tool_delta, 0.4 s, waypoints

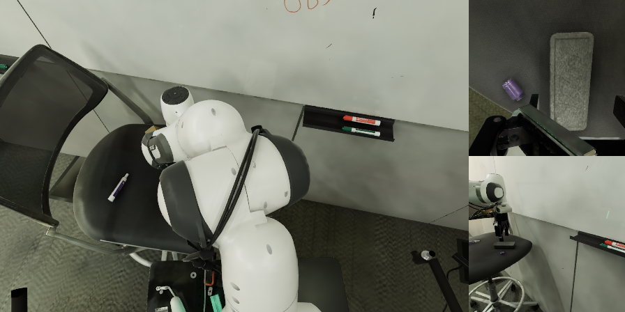R -156 969 498, -3 100 2, -53 -3 85, 76. Camera 1009, 0 89 45, 100 0 0

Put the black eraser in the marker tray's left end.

R502499546497501496500
